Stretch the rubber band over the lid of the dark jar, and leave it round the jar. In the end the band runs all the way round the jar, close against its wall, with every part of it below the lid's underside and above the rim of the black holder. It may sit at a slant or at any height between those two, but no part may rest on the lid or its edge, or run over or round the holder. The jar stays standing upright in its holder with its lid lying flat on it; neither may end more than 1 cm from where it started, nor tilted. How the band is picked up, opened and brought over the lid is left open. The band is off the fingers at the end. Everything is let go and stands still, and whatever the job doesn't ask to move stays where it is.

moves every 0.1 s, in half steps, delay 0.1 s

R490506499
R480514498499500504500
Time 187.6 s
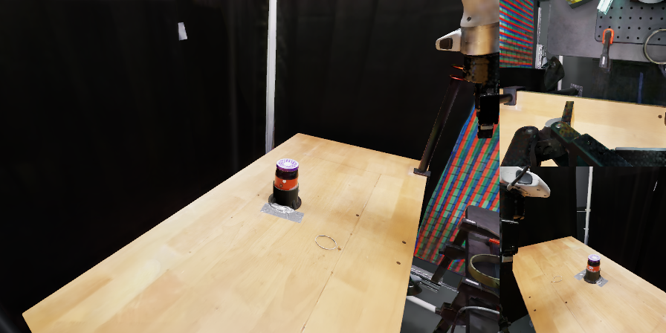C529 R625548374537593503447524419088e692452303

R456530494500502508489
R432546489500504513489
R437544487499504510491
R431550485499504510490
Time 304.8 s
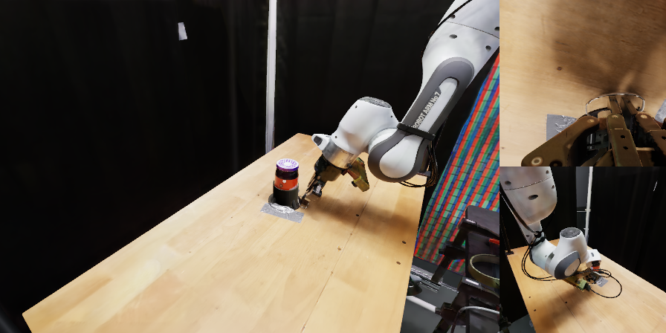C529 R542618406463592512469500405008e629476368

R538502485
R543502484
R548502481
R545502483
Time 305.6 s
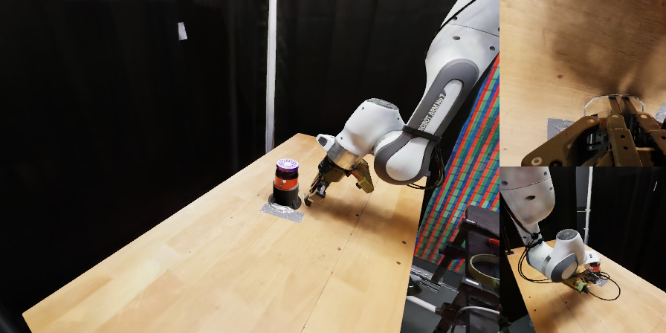C529 R544618405461591513469500405008e629476368

R552502481
R550502482
R547502483
R543502484
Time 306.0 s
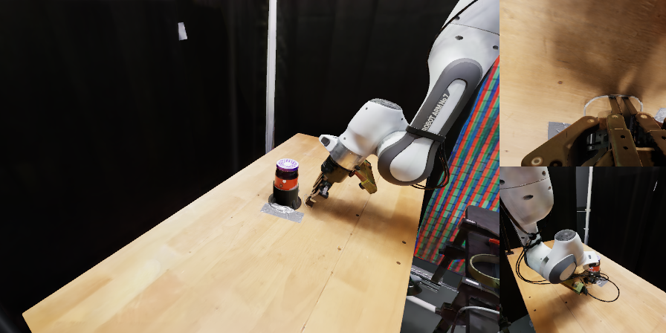C529 R546618404461591513469500405008e630475368

R540502485
R540502485
R538502487
R531502489
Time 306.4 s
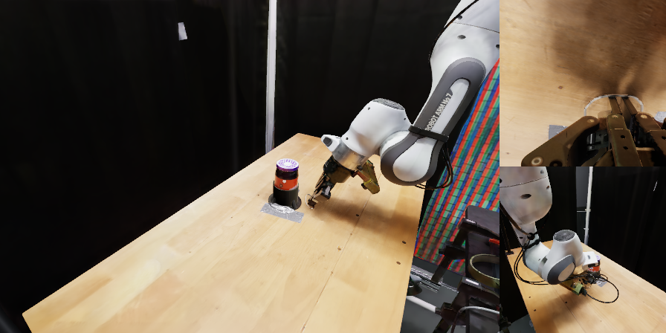C529 R548618403461591512469500405008e631474367

R524502491
R519502493
R514502494
R509502497
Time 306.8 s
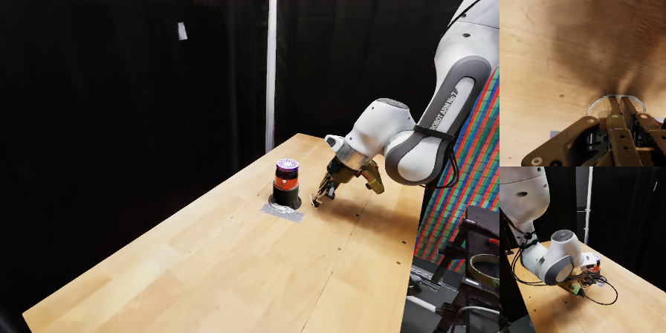C529 R550618403462592512468500405008e632473367

R505502497
hold
hold
hold
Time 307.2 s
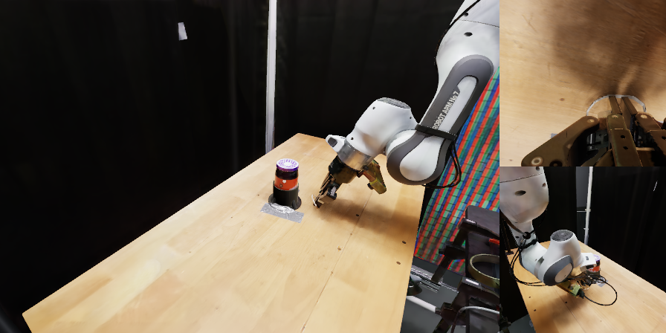C529 R551618402463592512468500405008e632473366

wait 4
R501502498
R503504499
R505504497498500493500
R508504496497500491500
R508504496496500486500
R508504496495500484500
R503504497495500484500
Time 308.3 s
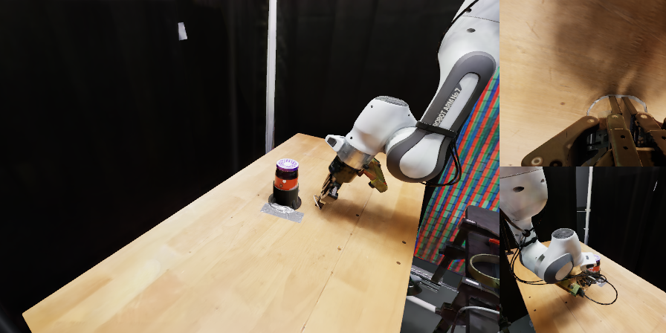C529 R553618402468594510469500405008e633472365

R498504499493500483500
R496504501493502483500
R494504500493502483500
R491504501493504483500
